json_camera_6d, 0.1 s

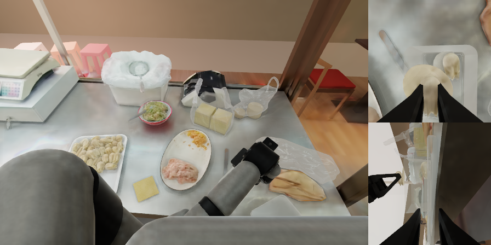R 348 362 591, -41 -64 65, 0 71 71, 20. L 221 165 645, 19 34 92, 68 63 -37, 14. Base. Camera 681, 0 -71 -71
{"right": {"position": [0.348, 0.362, 0.591], "rotation": [0.910, -0.292, 0.293, 0.000, 0.709, 0.705], "gripper": 0.020}, "left": {"position": [0.221, 0.165, 0.645], "rotation": [0.711, -0.694, 0.112, 0.677, 0.634, -0.373], "gripper": 0.014}, "base": [0.000, 0.000, 0.000]}

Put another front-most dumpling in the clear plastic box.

{"right": {"position": [0.348, 0.362, 0.591], "rotation": [0.910, -0.292, 0.293, 0.000, 0.708, 0.706], "gripper": 0.022}, "left": {"position": [0.227, 0.166, 0.649], "rotation": [0.714, -0.694, 0.098, 0.672, 0.638, -0.376], "gripper": 0.013}, "base": [0.000, 0.000, 0.000]}
